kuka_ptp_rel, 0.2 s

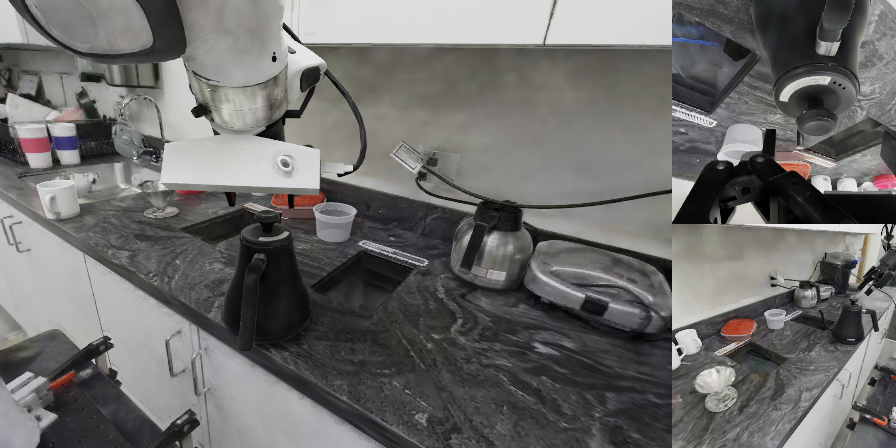R joints -17 -43 -25 -163 24 131 -90, 338 -144 225, 47 35 -81, -61 80 -1, 77. Camera 16 -470 380, 79 49 -38, 55 -83 7

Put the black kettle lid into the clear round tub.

PTP_REL {A1 1.29, A2 1.13, A3 -0.09, A4 -0.67, A5 1.29, A6 2.33, A7 -0.75}
GRIP(70.5)
